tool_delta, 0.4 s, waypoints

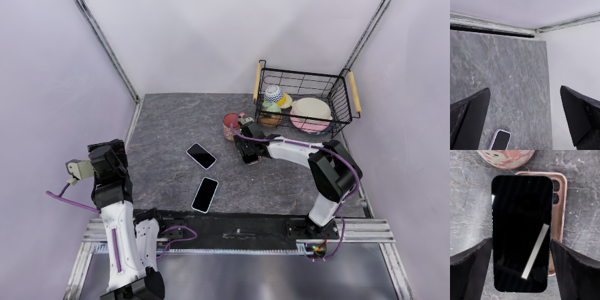R 80 799 463, -20 77 60, 94 -1 33, 71. L -413 612 343, -64 41 65, 9 -80 59, 84. Camera 854, -2 87 50, 100 3 0

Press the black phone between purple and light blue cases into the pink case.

R500515510500499501460 L500500500500500500501
